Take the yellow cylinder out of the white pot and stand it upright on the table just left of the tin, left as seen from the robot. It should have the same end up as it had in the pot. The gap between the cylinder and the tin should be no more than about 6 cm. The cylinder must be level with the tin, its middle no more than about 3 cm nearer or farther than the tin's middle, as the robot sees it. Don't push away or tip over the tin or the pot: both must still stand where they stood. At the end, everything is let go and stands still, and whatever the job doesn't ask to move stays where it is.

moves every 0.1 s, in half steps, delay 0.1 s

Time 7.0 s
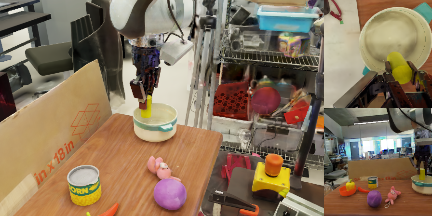C529 R489602441497600500462499407030e557481357

R458452339498502492490
R460478331498504490490
R463490334500504492490
R465494340502506491490
R462492347502506493490
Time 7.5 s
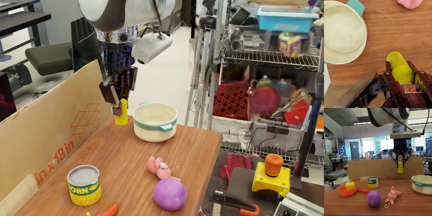C529 R475595414498600498464497407030e557474346

R459490351505506495490
R458488354505506497490
R456488356505506497490
R457488358505504497490
R455490361505504497490
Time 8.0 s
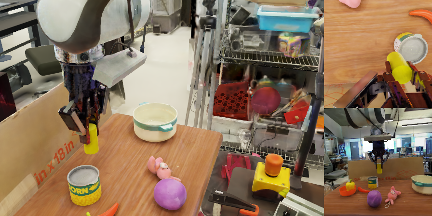C529 R462595386499600497464497407030e555472337

R457494366506506499490
R456498373506506499490
R469522407506506499490
R481546439505506497490
R492558477507506496490
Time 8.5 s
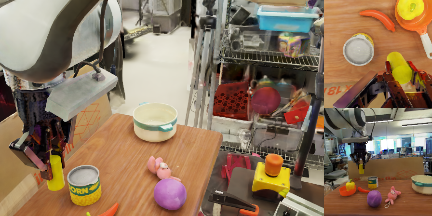C529 R452595360499600497464497407030e552472330

R500558498507506496490
R501538506507504496490
R501518506506504499490
R501502506506504499490
R501496506506504499490
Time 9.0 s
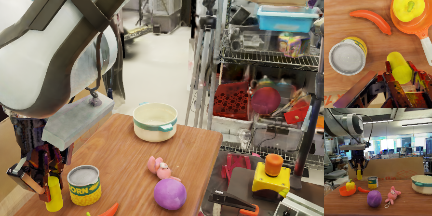C529 R451604358499600497463497407030e548476330

R503494503506504499490
R503496503505504497490
R505496503505504497490
R504498501
R506498499
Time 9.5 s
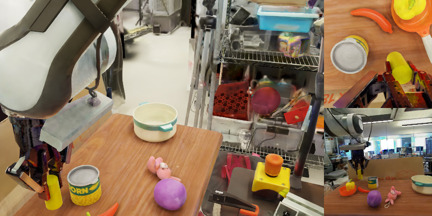C529 R451604358500600499462499408030e548476330

R506498499
R506498501
R507498502
R507498502
R506498501
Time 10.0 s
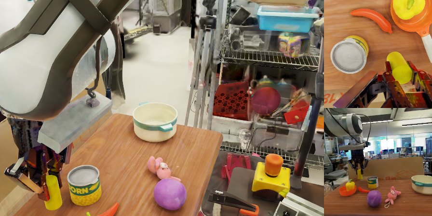C529 R451604358500600500461500408030e548476329

R504498499
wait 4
R500510500
R500522500
R500542500
R500560500
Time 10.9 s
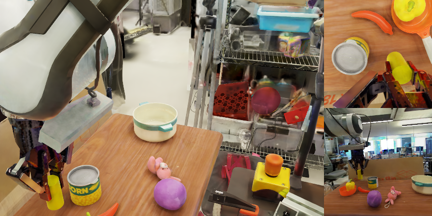C529 R451604358501600500461501408030e548476329

R498568500
R492568502
R488558503499498506490
R486546501499500506490
R486536501499500506490
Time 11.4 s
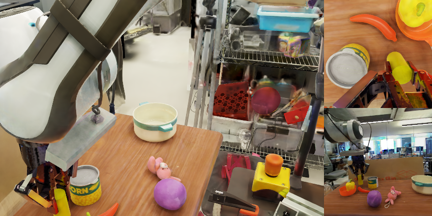C529 R453613358503600500461502408030e545479330

R485530499498500507490
R484524500498500507490
R484520500498500507490
R484518500498500507490
R484516500498500507490
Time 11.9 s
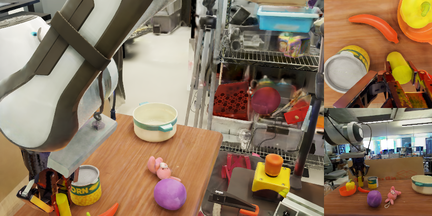C529 R453615358503600501461502408030e544480330

R484516500498500507490
R485516499498500507490
R489512499
R493506498
R498506499
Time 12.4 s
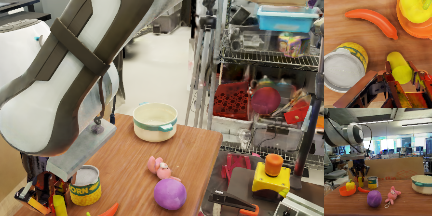C529 R451616358500600500461501408030e543481330

R500506498
R500506498
R501506498
R501506498
R501506498
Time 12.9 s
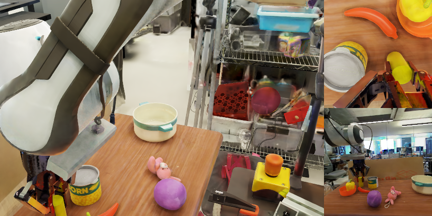C529 R451616358500600500461500408030e543481331

R501506498500500498529
R501506498500500498529
R501506498500500498529
R500500500500500500520
R499492502500500500512
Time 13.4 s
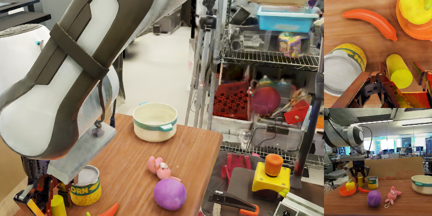C529 R452618358501600499461500408051e542482331

R499488502
R500488502
R502490501
R506492501
R508494498
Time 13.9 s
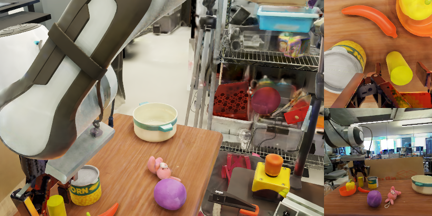C529 R450618358500600500461500408058e542482331

R508494498
R508494498
R508496498
R508484498
R506474499
R506446499
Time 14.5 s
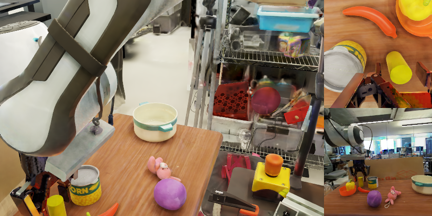C529 R451616358500600499461499408058e543481331

R506424501
R506404501502500500518
R507394502502500500518
R509408504504500499528
R510426506504500499519
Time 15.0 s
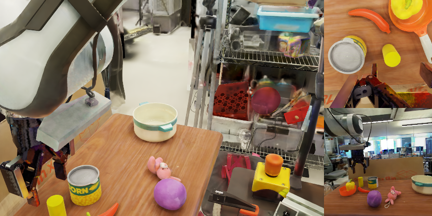C529 R450602357500600498461498408074e548476330

R510460506504500499510
R510486508
R508504508506500499500
R508510508506500499500
R508510508506500499500
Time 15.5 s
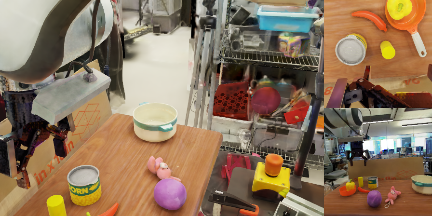C529 R451593357500600497461497408089e552472329

R504508507
R499504504
R497502503
R494500499
R494500499
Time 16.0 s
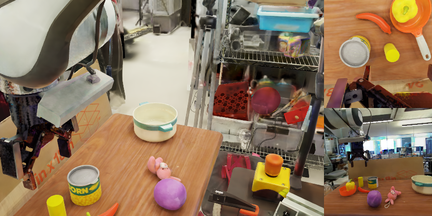C529 R452594358501600499462500407089e552472329

R496500501
R496502501
R499502502
hold
hold
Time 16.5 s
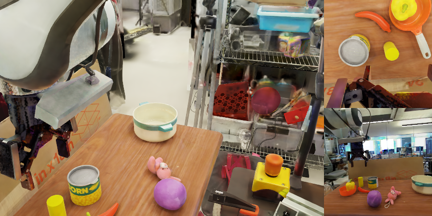C529 R451594358500600500461500408089e552472329

hold
hold
hold
hold
hold
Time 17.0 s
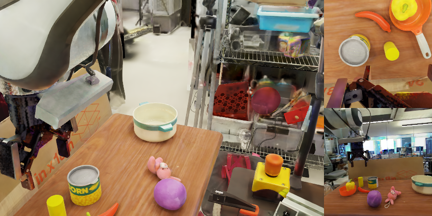C529 R451594358500600500461500408089e552472329

hold
hold
hold
hold
hold
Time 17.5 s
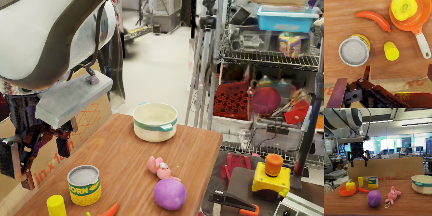C529 R451594358500600500461500408089e552472329

done
